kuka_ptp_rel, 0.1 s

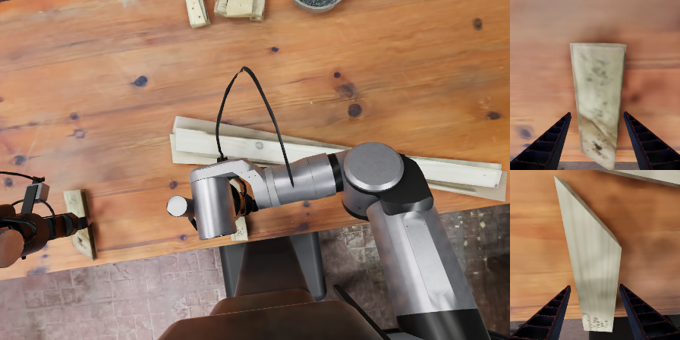R joints -70 -15 79 -94 -70 84 5, 178 50 21, -15 0 -99, -1 -100 0, 66. L joints 12 79 -8 -102 73 66 78, 209 479 24, 0 0 -100, 2 -100 0, 72. Camera 292 -43 791, -2 3 -100, -15 -99 -3

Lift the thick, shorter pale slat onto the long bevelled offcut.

R: PTP_REL {A1 -0.89, A2 -1.11, A3 -1.14, A4 -2.33, A5 -1.12, A6 1.39, A7 0.96}
R: GRIP(66.3)
L: PTP_REL {A1 1.12, A2 1.47, A3 1.63, A4 -1.48, A5 1.18, A6 0.42, A7 -0.78}
L: GRIP(72.5)
